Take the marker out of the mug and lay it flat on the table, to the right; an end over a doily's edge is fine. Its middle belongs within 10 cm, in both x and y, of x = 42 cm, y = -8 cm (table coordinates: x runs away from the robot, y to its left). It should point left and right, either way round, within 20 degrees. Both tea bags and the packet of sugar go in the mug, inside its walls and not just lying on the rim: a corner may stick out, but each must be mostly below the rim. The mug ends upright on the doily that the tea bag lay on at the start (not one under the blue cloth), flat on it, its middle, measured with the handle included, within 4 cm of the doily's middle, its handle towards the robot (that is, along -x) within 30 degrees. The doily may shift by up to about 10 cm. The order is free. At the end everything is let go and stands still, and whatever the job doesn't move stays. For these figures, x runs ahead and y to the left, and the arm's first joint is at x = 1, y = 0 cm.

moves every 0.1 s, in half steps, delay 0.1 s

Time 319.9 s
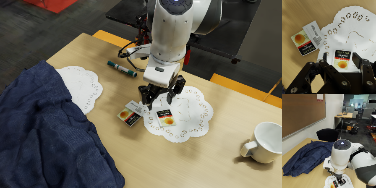C550 R517644359496600500593504536064e531491431

R521508473503512493500
R520506476503512493500
R520506478503512493500
R520506478503510493500
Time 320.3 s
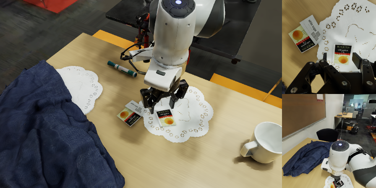C550 R519645355496600499595504531064e532492430

R517506482505508493500
R514506487505506493500
R513506491505506493500
R511506496505504493500
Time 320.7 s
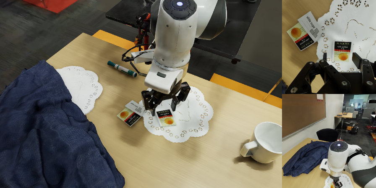C550 R520645353497600498596503529064e532493429

R511504496505504495500
R511504496505504495500
R509504496505502495500
R506502497
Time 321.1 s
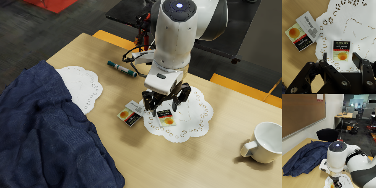C550 R520645353498600500596502527064e532493429

hold
hold
hold
hold
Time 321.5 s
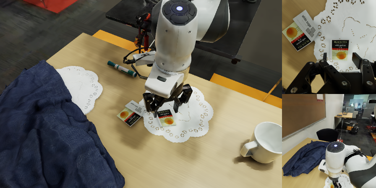C550 R521645352500600501597500526064e532494428

hold
hold
hold
hold
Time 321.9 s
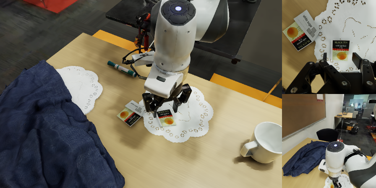C550 R521646353500600501596500527064e532494428

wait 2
Re529498494
Re559498489
Re586498483
R502498500e604502480
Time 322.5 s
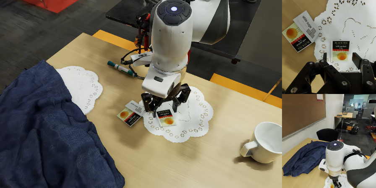C550 R521646353502600501596498526064e536494428

R504496497e609506483
Re605512484
R492500500e599520485
R487504498e597528485
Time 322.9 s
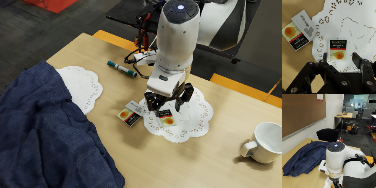C550 R523645353500600502596499527064e551494425

R489506494e595536486
R492506491e597542487
R498504490e598546491
R500502492e599550495
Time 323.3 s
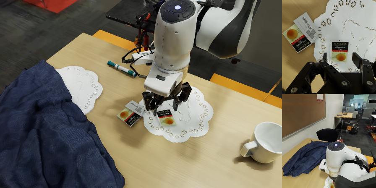C550 R521645354500600502596500527064e564498424

R501500494e597552498
R499498496e584548502
R498498498
R496498501
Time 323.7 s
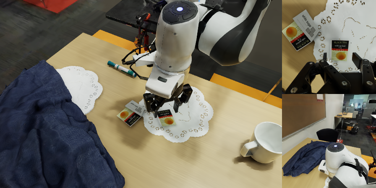C550 R521646353499600501596500528064e577505423

R498496502
R500494502
R502492502
R504494501
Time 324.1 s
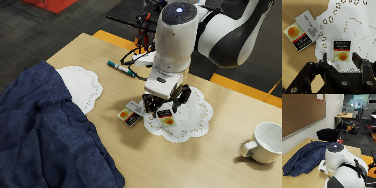C550 R520646352499600501596501528064e580508423

R507496503
R509498502
R507498503
R505498503
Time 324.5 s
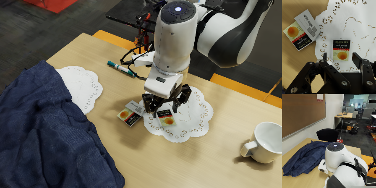C550 R521646352499600501596500528064e580508423

R501498504
R499498504
R499498504
R501498504
hold
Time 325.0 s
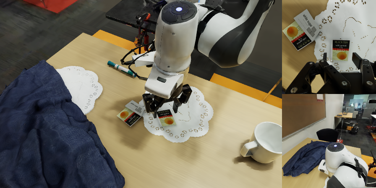C550 R521646352499600501596500528064e580508423

hold
hold
hold
hold
hold
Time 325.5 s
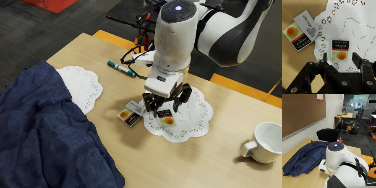C550 R521645353500600501596500527064e580507423

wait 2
R499502504e496498499
R500506512504502499500e483490497
R501512526507504497500e463480497
R501512536513506493500e438466496
R502506540515508493500e414454498
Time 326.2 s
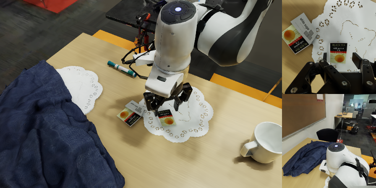C550 R522647355501600504596498527064e578506423

R503492534513508491500e397440506
R507474525511508492500e387430518
R510454510505504493500e384422531
R509436496e386420542
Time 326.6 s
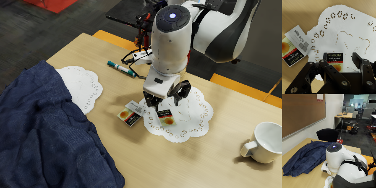C550 R523648361505599512597492525064e566499423

R507420484494500499500e394420553
R499410476489498504500e406424561
R494404471485498507500e419430567
R488406472483498509500e435438565
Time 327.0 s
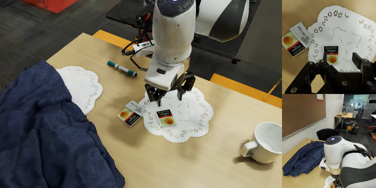C550 R524637358506599510596492526064e551489430

R485416474484498511500e448450559
R484434481488498511500e462462548
R488458490492500510500e476476533
R491482496495500507500e487488517
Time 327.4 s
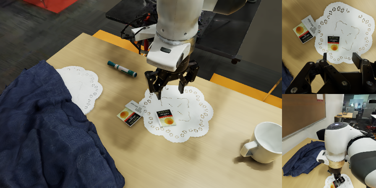C550 R523623353502600502596497529064e543481438

R494498501
R496508501
R494510501
R494508499
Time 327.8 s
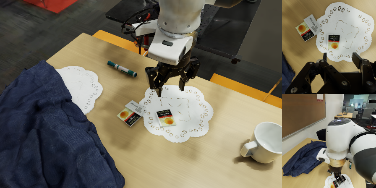C550 R523621353501600501595499530064e542479440

R492508500
R494506499
R496506499
R498506498
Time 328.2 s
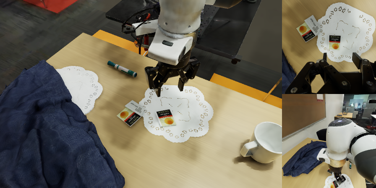C550 R522621353500600501596500530064e542479440

R499504496
R499504496
R499504496
R499504496
R499504496
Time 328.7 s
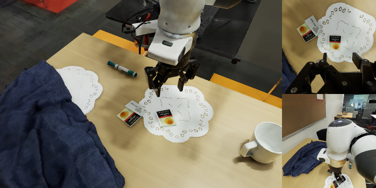C550 R522622353499600501596500529064e542480440

hold
hold
R499498496
R499498496
hold
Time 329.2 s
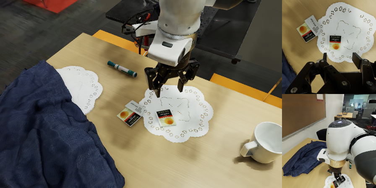C550 R522622353499600500596501529064e542480440

hold
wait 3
R501504504e498502498
R500518512506500499500e491506494
R501538524512498500500e477516486
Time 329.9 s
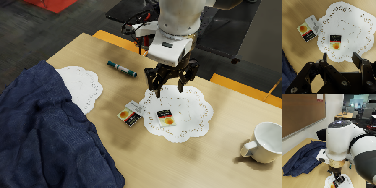C550 R522622353499600500596501529064e541480439

R501560538516496501500e463526479
R503578548523496502500e446536472
R508588553525496501500e431546470
R512590551524496499500e417554471
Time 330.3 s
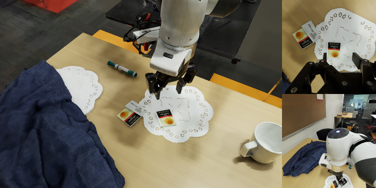C550 R523631359498600508595499532064e536484437

R515586544520496498500e406560477
R518576531513496495500e396564488
R519560517507498495500e388566499
R518544499501500494500e384566512
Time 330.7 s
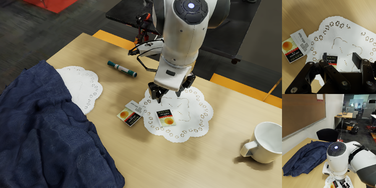C550 R525643366497598517594497535064e523492434

R512524479495502495500e386566522
R505506462487506496500e390564531
R496492450483508497500e399560538
R492480447481510498500e412554541
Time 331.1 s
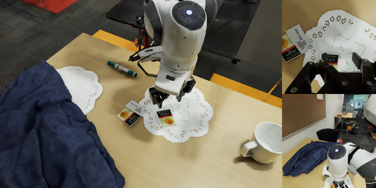C550 R525646362498599512594497535064e506500438

R488476447481510498500e426546539
R490478457485508497500e443538533
R497486472491506498500e463528521
R508496488e481518508
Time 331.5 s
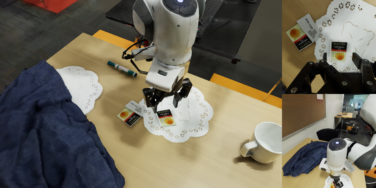C550 R520642354499600501596500529064e495506444

R516502499
R520504506
R518504509
R514504508
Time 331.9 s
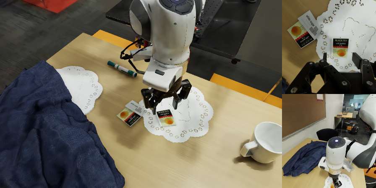C550 R521641352500600500596500528064e493508446

R507504507
R505502505
R503500504
hold
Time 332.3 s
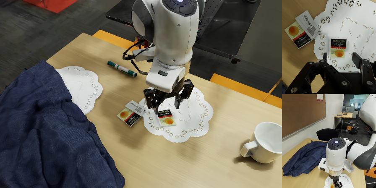C550 R522641353500600501596499529064e493508445

hold
R496500503
R496500503
R496500503
R496500503
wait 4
R500518498
R500534498
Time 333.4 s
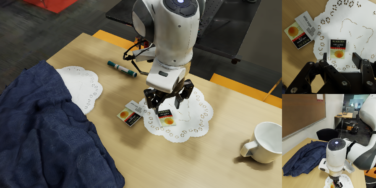C550 R522642353500600501596500529064e493508445

R499536496
R502540489
R505540483
R506542480495500495500
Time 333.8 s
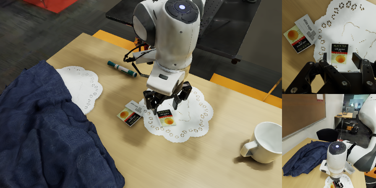C550 R521646355497600503596502529064e494509443

R508542478495502495500
R510536480495502493500
R510532480497502493500
R510530480497500493500
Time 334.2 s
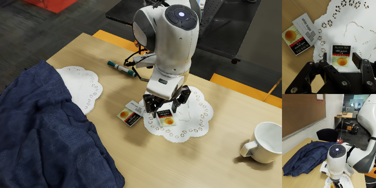C550 R521650355497600502596502529064e494511442

R508532480497500494500
R509530482497500494500
R510526486497500494500
R512522488495502493500
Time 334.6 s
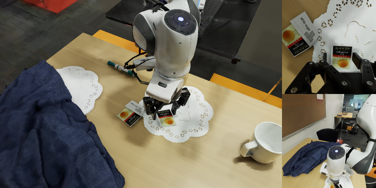C550 R521652355497600503596502530064e494513441

R510518488495502493500
R510516488495502495500
R510514488497500494500
R512514488497500494500
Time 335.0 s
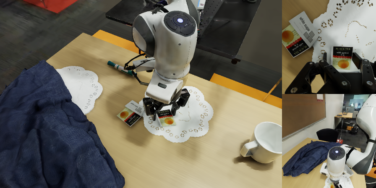C550 R521653355497600502596502529064e494514441

R512514488497500494500
R510512488497500494500
R506510491
R503506493
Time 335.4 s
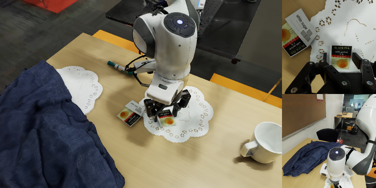C550 R522654354499600501596501529064e493515440

R499502496
hold
hold
hold
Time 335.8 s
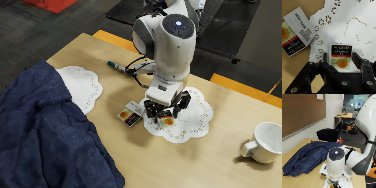C550 R522654353499600500596501529064e493516440

hold
R500500500500500500494
R500500502500500500494
R500500502500500500482
R499502504502500500486
R497502507502500500489
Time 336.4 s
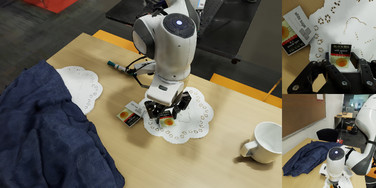C550 R522654352500600500596501529053e493516440

R498504509502500500492
R505484503500498498492
R512464500499494496492
R546438485492482491490
R580416470485470485490
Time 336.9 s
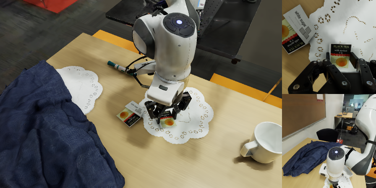C550 R523653351500600499595500530052e493516441

R607400463480460479490
R615396462477456478490
R618396465477456478490
R616398466477456478490
